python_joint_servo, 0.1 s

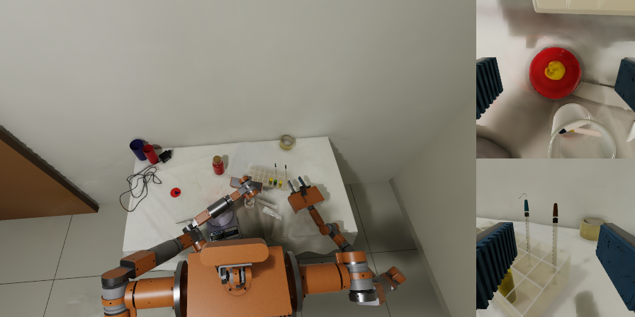R joints 101 -51 -123 -87 66 -12 -26, 519 -333 103, 95 31 -3, 31 -95 0, 55. L joints -122 -119 145 -61 0 88 -44, 523 -86 52, 30 -11 -95, -30 -95 1, 77. Camera -94 -11 1376, 52 -2 -85, -8 -100 -2
right.servo_j([1.757, -0.898, -2.145, -1.510, 1.157, -0.214, -0.461])
right.gripper.move(0.055)
left.servo_j([-2.134, -2.086, 2.537, -1.059, 0.005, 1.536, -0.760])
left.gripper.move(0.077)

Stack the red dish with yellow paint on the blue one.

left.servo_j([-2.131, -2.088, 2.539, -1.043, 0.014, 1.524, -0.775])
left.gripper.move(0.078)
